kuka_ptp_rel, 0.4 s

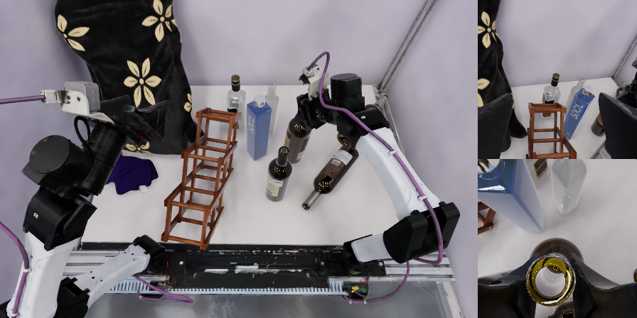R joints 16 82 81 -34 -15 -10, 374 -148 287, 68 49 -55, 58 -81 -1, 30. L joints -33 47 88 -31 -15 -8, 213 214 538, 94 -30 16, -33 -93 19, 84. Camera -160 12 968, 49 3 -87, 1 -100 -3

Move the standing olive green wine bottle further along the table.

R: PTP_REL {A1 -6.42, A2 10.01, A3 12.79, A4 -3.72, A5 -5.43, A6 -4.15}
R: GRIP(0.0)
